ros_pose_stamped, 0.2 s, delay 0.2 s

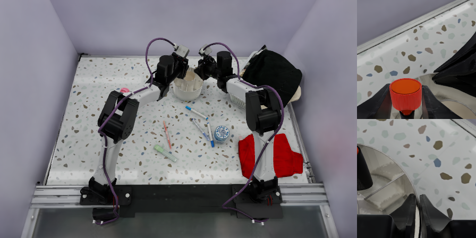R 582 -79 96, 68 64 -35, 69 -73 2, 6. L 566 -19 150, 82 -54 -17, -55 -84 -1, 26. Camera -149 42 945, 47 -3 -88, -1 -100 3
right_pose: {position: {x: 0.5820, y: -0.0795, z: 0.0956}, orientation: {x: -0.761, y: -0.308, z: -0.532, w: 0.205}}
right_gripper: {position: 0.0056}
left_pose: {position: {x: 0.5657, y: -0.0187, z: 0.1503}, orientation: {x: 0.733, y: -0.223, z: 0.617, w: 0.181}}
left_gripper: {position: 0.0258}

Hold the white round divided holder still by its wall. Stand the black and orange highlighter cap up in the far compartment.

right_pose: {position: {x: 0.5818, y: -0.0792, z: 0.0955}, orientation: {x: -0.761, y: -0.308, z: -0.533, w: 0.204}}
right_gripper: {position: 0.0000}
left_pose: {position: {x: 0.5776, y: -0.0286, z: 0.1413}, orientation: {x: 0.716, y: -0.219, z: 0.636, w: 0.185}}
left_gripper: {position: 0.0000}
